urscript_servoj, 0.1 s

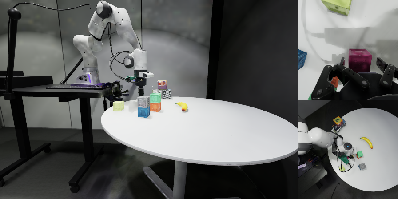R joints -26 44 -4 -120 9 161 -47, 469 -288 35, -2 1 -100, -16 99 1, 84. Camera 582 -1221 245, -6 98 -20, 100 6 0
servoj([-0.4624, 0.7658, -0.0713, -2.0935, 0.1539, 2.8176, -0.8203])
rq_move(0)

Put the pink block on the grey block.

servoj([-0.4656, 0.7833, -0.0679, -2.0822, 0.1595, 2.8442, -0.8181])
